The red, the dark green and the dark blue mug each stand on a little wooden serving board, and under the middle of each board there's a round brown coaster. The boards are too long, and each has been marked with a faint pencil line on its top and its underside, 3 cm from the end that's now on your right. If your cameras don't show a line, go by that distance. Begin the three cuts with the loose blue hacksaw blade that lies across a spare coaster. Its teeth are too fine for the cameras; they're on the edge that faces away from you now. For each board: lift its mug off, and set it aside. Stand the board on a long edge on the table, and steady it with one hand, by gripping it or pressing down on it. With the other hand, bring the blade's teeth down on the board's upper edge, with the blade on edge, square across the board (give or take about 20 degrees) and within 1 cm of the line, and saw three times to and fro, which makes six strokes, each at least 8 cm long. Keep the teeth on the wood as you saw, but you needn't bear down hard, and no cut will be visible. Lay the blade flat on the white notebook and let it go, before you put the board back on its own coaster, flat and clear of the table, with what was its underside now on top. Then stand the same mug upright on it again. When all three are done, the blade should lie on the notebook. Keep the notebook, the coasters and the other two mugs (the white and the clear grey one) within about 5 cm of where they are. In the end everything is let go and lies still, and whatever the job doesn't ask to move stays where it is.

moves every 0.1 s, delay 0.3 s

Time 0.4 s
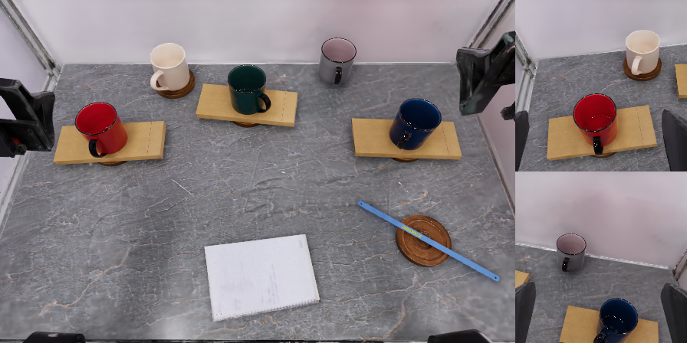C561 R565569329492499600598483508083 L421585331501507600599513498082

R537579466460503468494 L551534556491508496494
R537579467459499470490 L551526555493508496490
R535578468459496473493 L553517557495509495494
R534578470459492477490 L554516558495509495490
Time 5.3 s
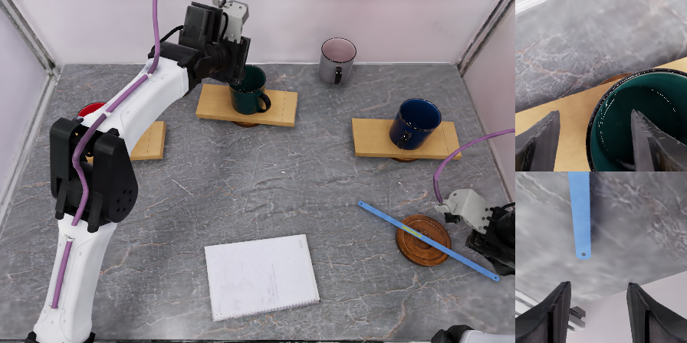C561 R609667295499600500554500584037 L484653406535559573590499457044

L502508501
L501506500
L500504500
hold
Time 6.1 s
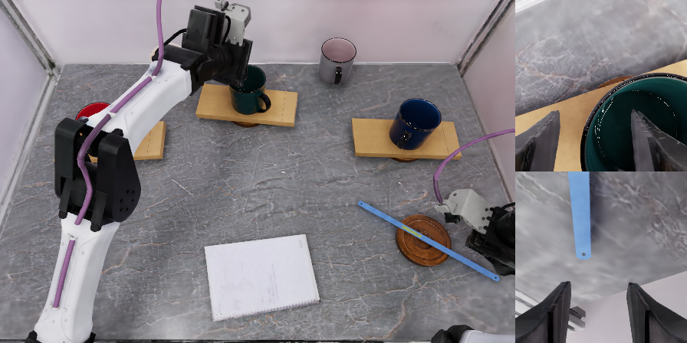C561 R609667295499600500554500584037 L485655407536559573590499456044

hold
L499499500500500500460
L499499500500500500460
L500499500500500500471
L499500499499499500493
L500499499500499499492
L500499499500499499492
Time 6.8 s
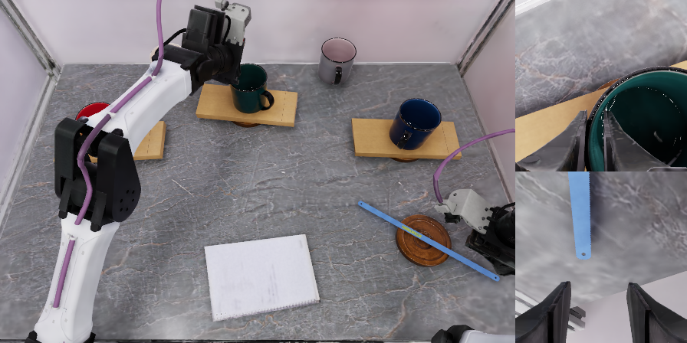C561 R609667295499600500554500584037 L485655407536559573590500456009

L500493499
L500487499501499499492
L502471500503500497492
L504456501504500496492
L515445496506502495492
L527436492509504494492
L545447479509508494492
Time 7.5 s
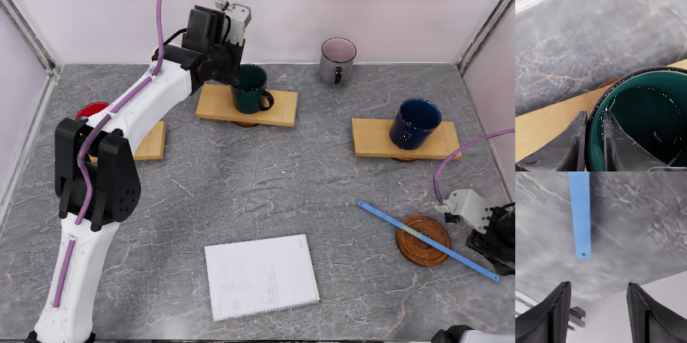C561 R609667295499600500554500584037 L485655407535560572590500456009

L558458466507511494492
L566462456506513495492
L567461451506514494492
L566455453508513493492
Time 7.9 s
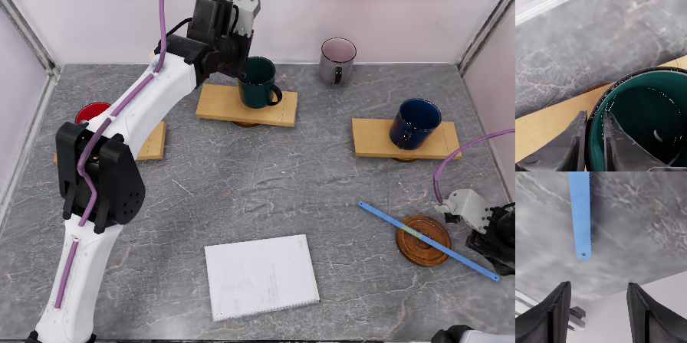C561 R609667295499600500554500584037 L493648404539558572588500452009

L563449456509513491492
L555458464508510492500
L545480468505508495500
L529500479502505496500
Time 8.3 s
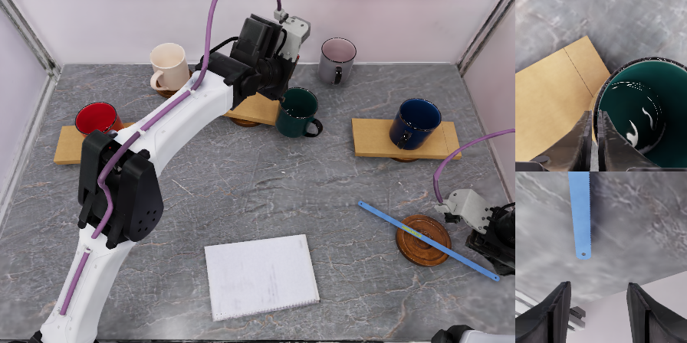C561 R609667295499600500554500584037 L516648388551558563578499438001

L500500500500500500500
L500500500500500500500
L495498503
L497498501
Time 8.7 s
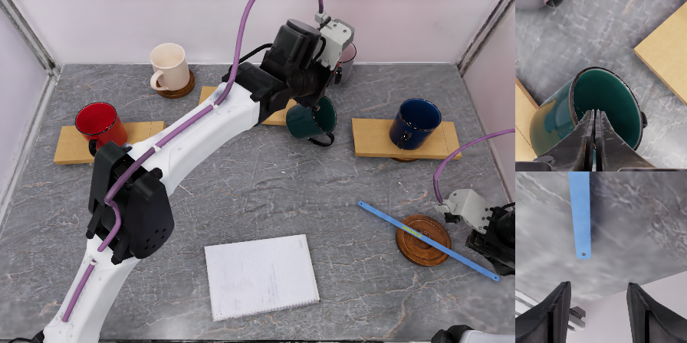C561 R609667295499600500554500584037 L533641378561551560570500429000

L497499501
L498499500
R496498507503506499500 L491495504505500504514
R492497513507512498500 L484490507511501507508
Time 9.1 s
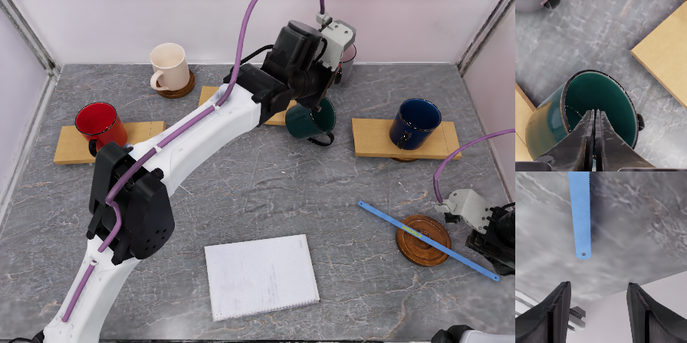C561 R609667295499600500554500584037 L533641378561551561571500429000

R481493529515521498500 L468484511520501515519
R470489543522526498500 L453476513527501521510
R457482559531531500500 L435465517535500526522
R447479568538534504500 L424455522542500529513
R441477573541534511500 L417466523543499533511
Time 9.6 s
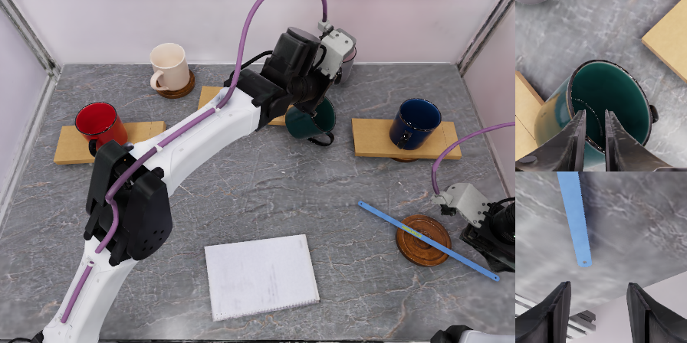C561 R606667299501600504563496577037 L529646378558554561568510427015

R438476576542533517500 L416481522542498536500
R438473578543531524500 L417499519538497539500
R437470580543528529500 L417511516534497541500
R436465580542523535500 L418513514530496542500
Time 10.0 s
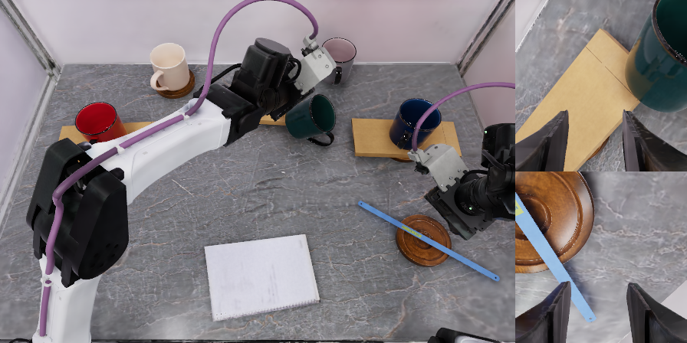C561 R591661316505594534580476555037 L509642380545549575556550434033

R434460581543519539500 L418509513528496542500
R432458580540513544504 L427503511524496537500
R430459577537509547500 L436502509520496532500
R430459573533503550500 L452501506514496522500
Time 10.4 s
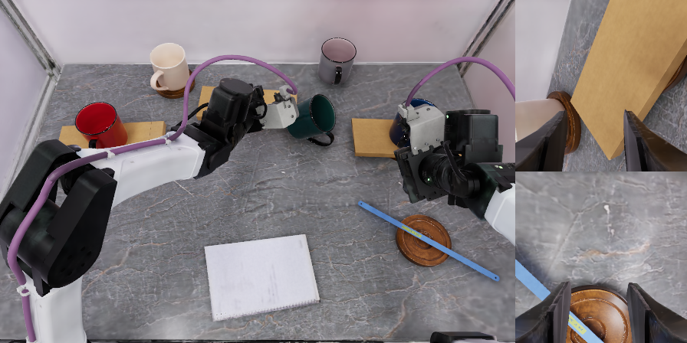C561 R572655335496577563595484526037 L485655381527546585527581448034

R431457569531499551500 L464505502508496515500
R438461560526496546500 L477506499504497509500
R445464551523495541500 L485508498502497506500
R459467539518495529500 L488509497500497505500
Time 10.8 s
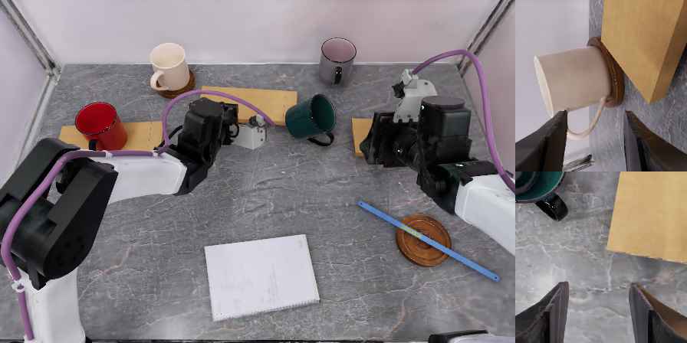C561 R553651355478553582597519514040 L468659383513539591501592461034

R469467531516495520500 L489510497499497504500
R480463523515496512500 L489511496499497503500
R486464516514497507500 L489512496499497503500
R489469510512497504500 L490511496498498503500
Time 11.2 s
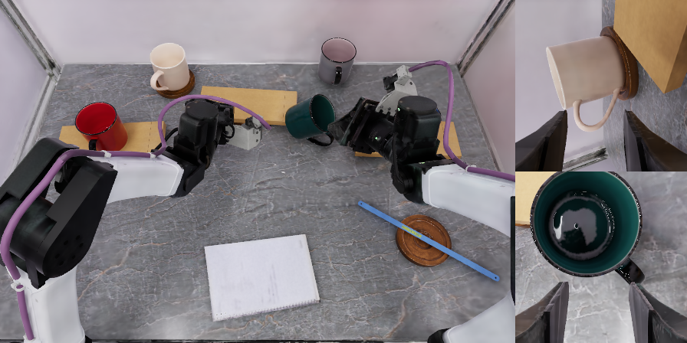C561 R540654367463537585585550515040 L466658383512536593498593464034

R490472508511497503500 L492508498499498502500
R491474508511497502500 L495503500
R491474508511497502500 L498500500
R492477507510497501500
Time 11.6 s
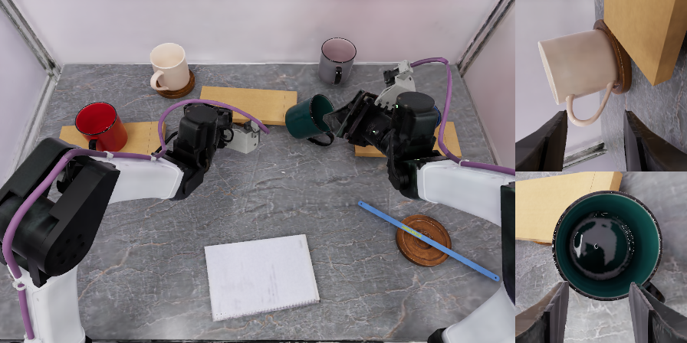C561 R537651370461532586582555517040 L464660382509537592496593463034

R495482505508498501500
R498489503505499500500
R500495501
hold
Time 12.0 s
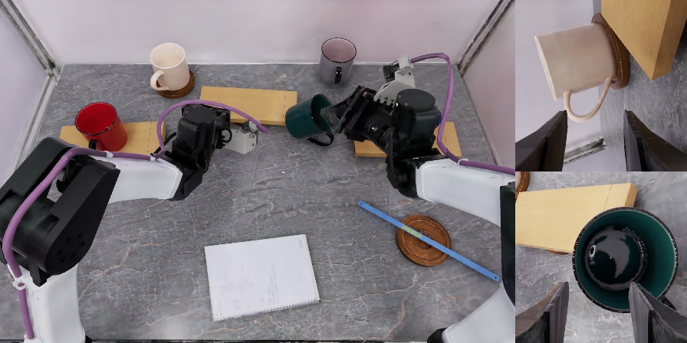C561 R535647371458525587580555522040 L463660382508537593496593463034

hold
hold
hold
R498501503500501500500
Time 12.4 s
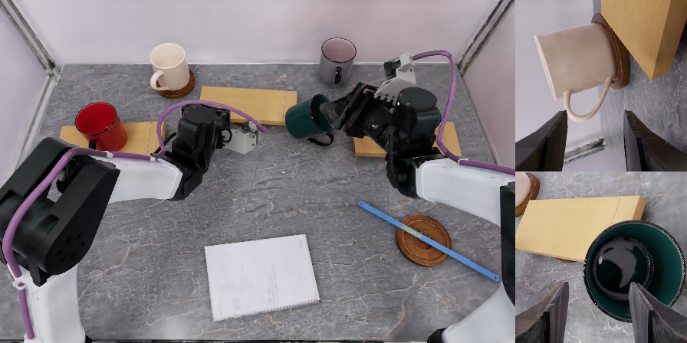C561 R535645372458522588580555525040 L463660382508537593496593463034

R495502507501502500500
R487507513502502501500
R482515519502502501500
R481524522
R483527522499503501500
R487522520499504501500
R490517518500504501500
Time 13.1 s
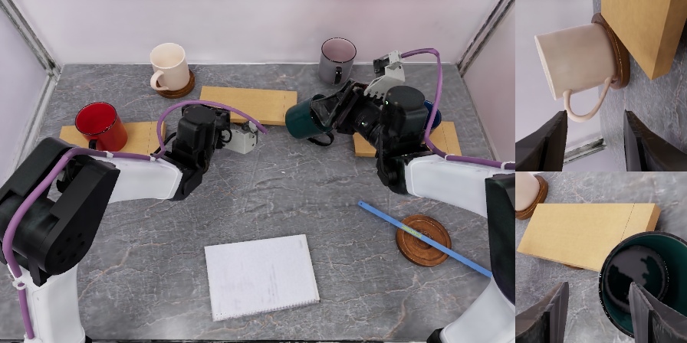C561 R529646375455520587579555528040 L463660382508537593496593463034

R494513513500504501500
R498511510499503501500
R501508506499503500500
R503506505499503500500
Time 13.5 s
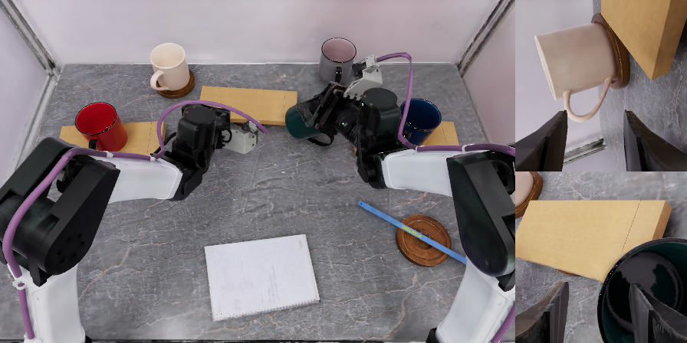C561 R523653380455521587579555528040 L463660382508537593496593463034

R504506503499503500500
R504507503498503500500
R504506503498503500500
R504507503498503500500
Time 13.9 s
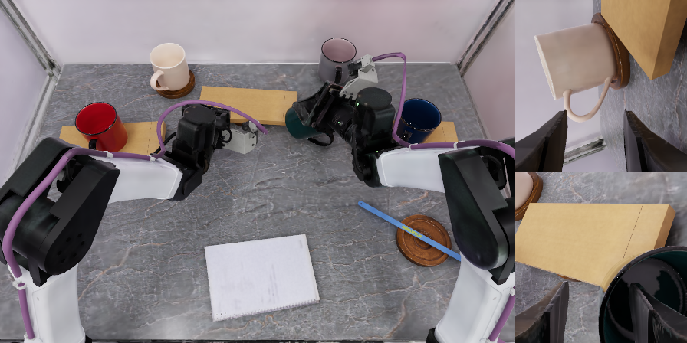C561 R522653381455520587579555528040 L463660382508537593496593463034

R503507502498503500500
R503507501
R502505500
hold
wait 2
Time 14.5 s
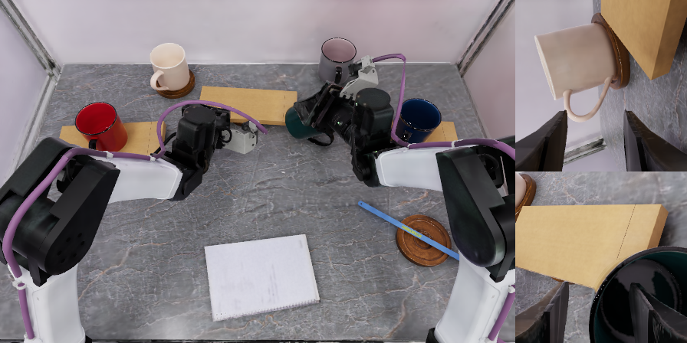C561 R523655382457521588580555526040 L463660382508537593496593463034

hold
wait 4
R499501499500499500460
R499501499500499500460
R499501499500499500475
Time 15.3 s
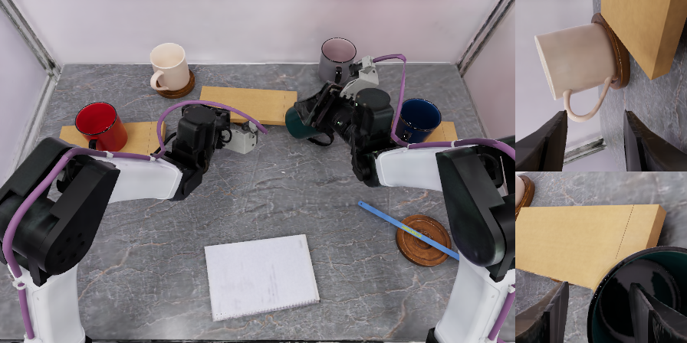C561 R523655382458521588580555525040 L463660382508537593496593463034

R501501499500500500490
R500501499500500500490
R500501499500500500490
R501497499500499499490
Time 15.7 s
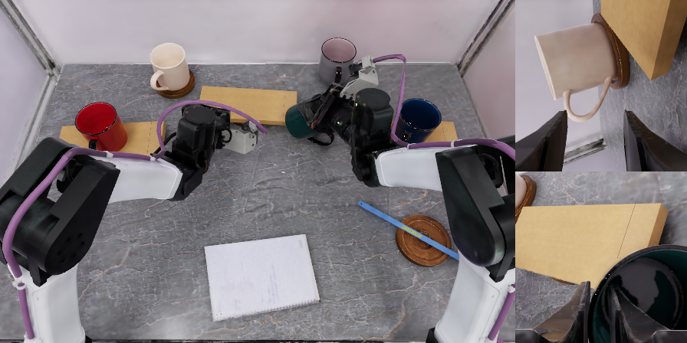C561 R523655382457521588579556525011 L463660382508537593496593463034

R502493499501499498490
R505483498500499493490
R508474497500499489490
R510472492496498480490
R511470488495498474490
R508472485494497470491
R503474482495496467491
R497474481496494466491
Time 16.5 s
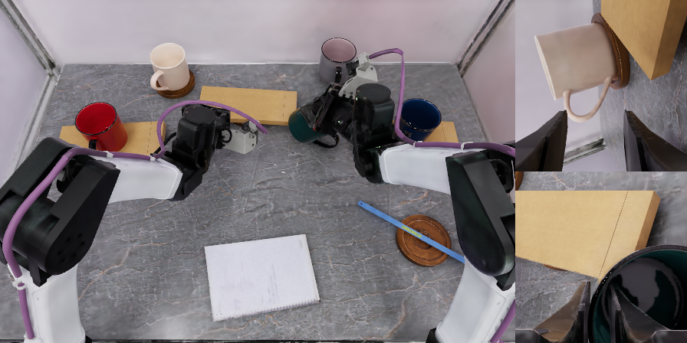C561 R524656379458531585584549523011 L463660382508537593496593463034

R495475480497492466491
R495475486499493470491
R497474491502493475491
R499476500506496484491
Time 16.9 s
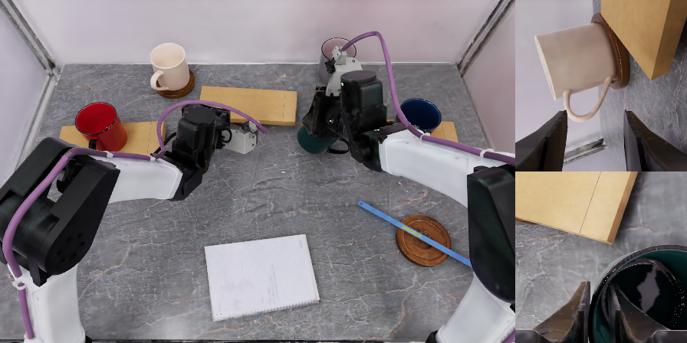C561 R523657372466553578594524525011 L463660382508537593496593463034

R499480506508498490491
R501484509509500495491
R501489510508500498491
R501495509507500498491
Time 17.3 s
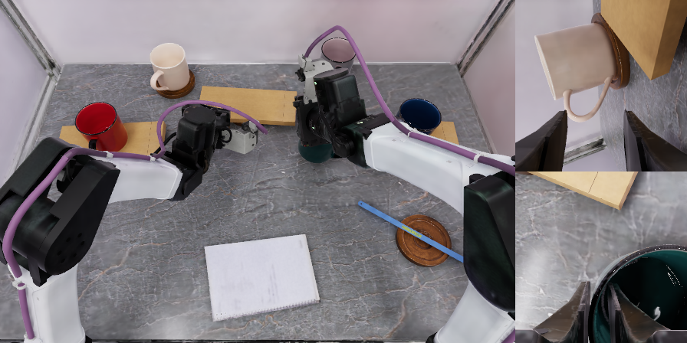C561 R521659367472564572595505532011 L463660382508537593496593463034

R501501507505500499491
R502507503503500498491
R503510501501500498491
R503506501501500498491
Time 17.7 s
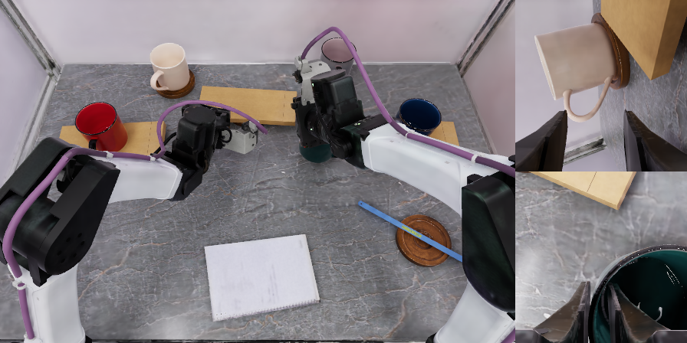C561 R521660367473564572594502533011 L463660382508537593496593463034

R502502502
R502499502
R502499502
R502499502
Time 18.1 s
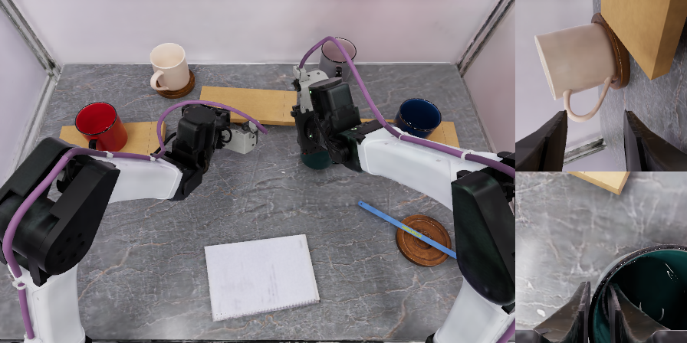C561 R521664366474567570594502533011 L463660382508537593496593463034

R502498502
R502498502
R502499501
R502498501
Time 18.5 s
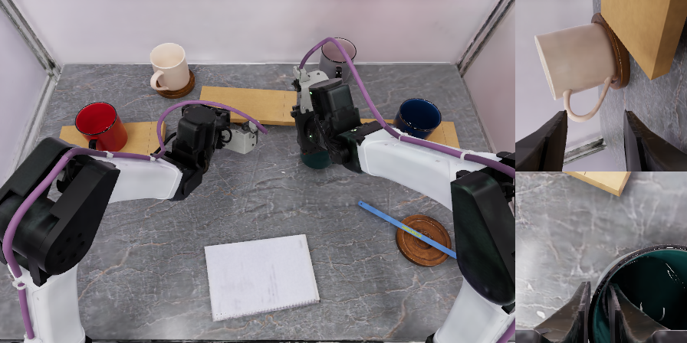C561 R521664366474566570594501533011 L463660382508537593496593463034

R502498501
R502498501
R502498501
R501498501
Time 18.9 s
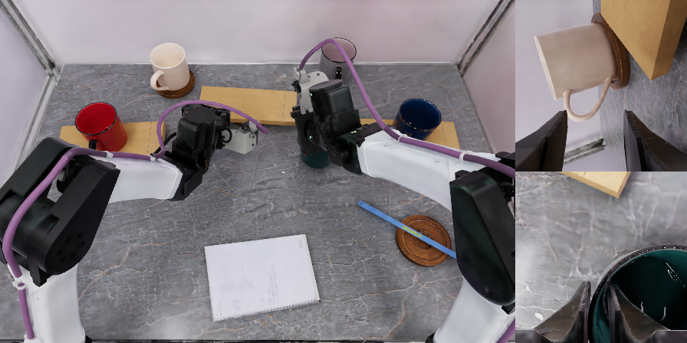C561 R521665366474565571594501533010 L463660382508537593496593463034

R501498500
R501498500
R500498500
R500498500
hold
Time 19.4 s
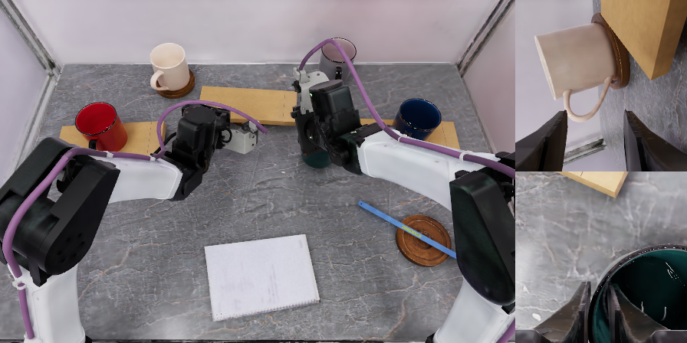C561 R522665366475565572594500533010 L463660382508537593496593463034

R500498500
R500498500
R500498500
R500498500
R500498500
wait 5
R500499501
R500501501
R500502501
R500503500500500500514
R500504500500500500506
R500504500499500500523
R499505499499500501515
R498505498499500501513
R498505499
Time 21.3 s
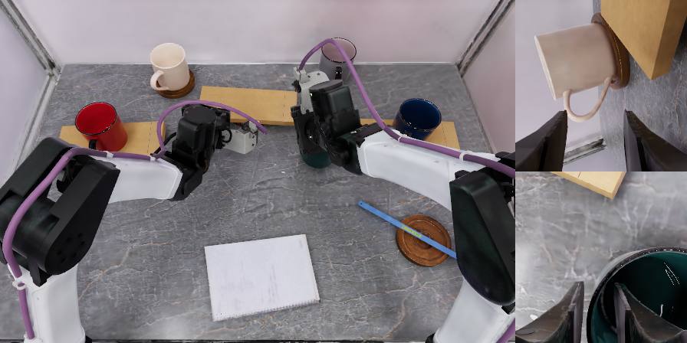C561 R522665366476565572594499533020 L463660382508537593496593463034

R498505498
R498506498
R499506498
R499506497497500501509
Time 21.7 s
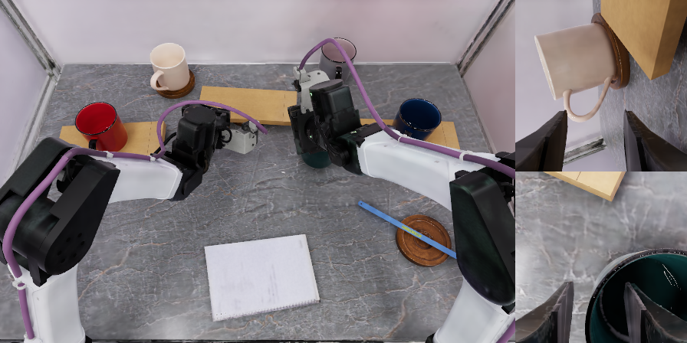C561 R522664367476564573595499533033 L463660382508537593496593463034

R499506496497500500509
R500502493496500500506
R501498491495500499500
R504487486494500499500
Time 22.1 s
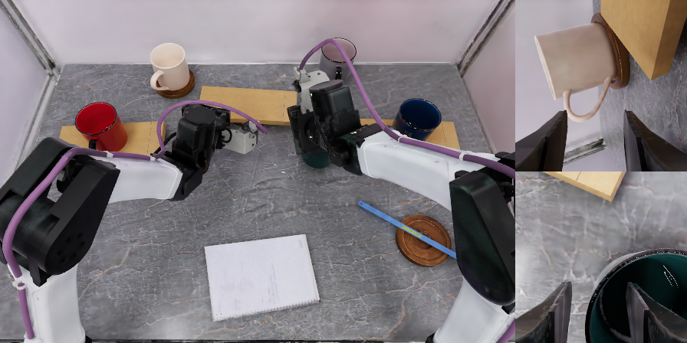C561 R522664367476564573595499533039 L463660382508537593496593463034

R505475483494499498500
R511458478495499496500
R516447476496498494500
R529449468495496488496
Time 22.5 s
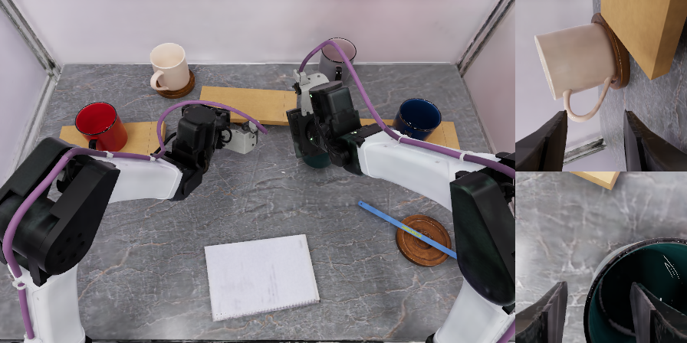C561 R523665364477568570594498533042 L463660382508537593496593463034

R541458461493495482500
R557480451488493475495
R567496445485492471500
R574512440480490470500 L503501500
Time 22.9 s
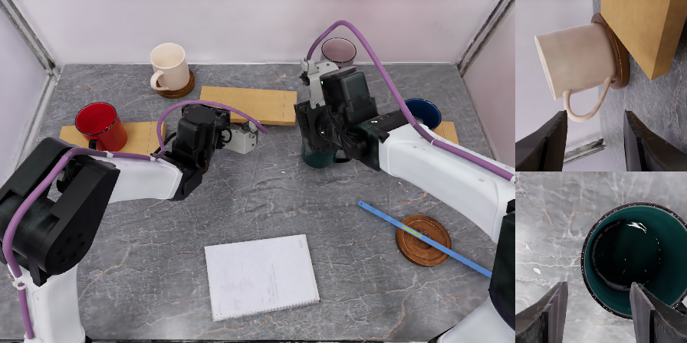C561 R527652358478570568594495535040 L463660382508537593496593463034

R577524433476489470500 L505502500499499500500
R575529431473486472500 L512503500
R573529430472484475500 L517504500
R571526431472481480500 L523504501
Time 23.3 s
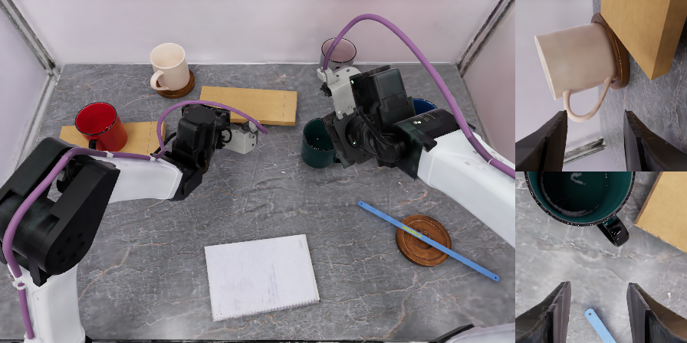C561 R544647345490578561588478542037 L463661382508537593496593463034

R569524431471480484500 L524503502
R566524432471478489500 L518501503
R563525432471476493500 L512499504501498501500
R560525432471475498500 L505499504
